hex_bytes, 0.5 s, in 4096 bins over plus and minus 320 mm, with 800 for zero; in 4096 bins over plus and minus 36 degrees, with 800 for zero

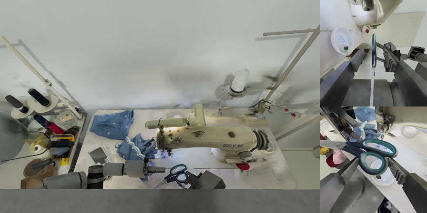R 70 690 142, -49 67 56, 75 -1 66, 51. L -19 698 177, 100 4 -2, 4 -100 -6, 37. Base. Camera 832, -3 80 60, 100 4 0

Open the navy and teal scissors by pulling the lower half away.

8017FD7FE800800800E3A811807851779839772887800800800
